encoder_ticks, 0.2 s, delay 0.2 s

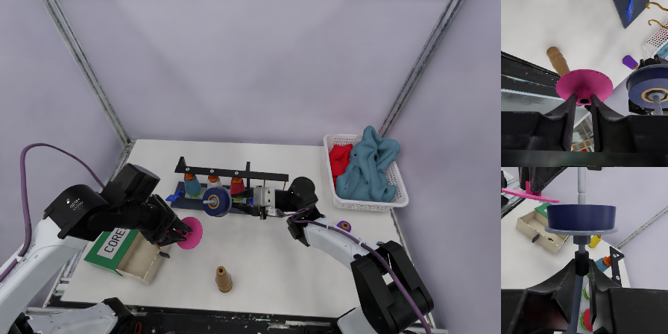R joints 29 91 49 54 -67 -22, 284 18 261, -10 99 8, 83 4 55, 17. L joints -34 68 84 -77 5 -83, 185 122 274, 35 -33 -88, 66 -58 48, 21. Camera -73 -54 849, 63 3 -77, 5 -100 0
2373,3084,2609,2659,1287,1795,17,1662,2822,3003,1168,2100,1102,21

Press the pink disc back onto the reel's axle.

2373,3084,2609,2661,1287,1795,0,1636,2855,3151,1153,2089,1006,0
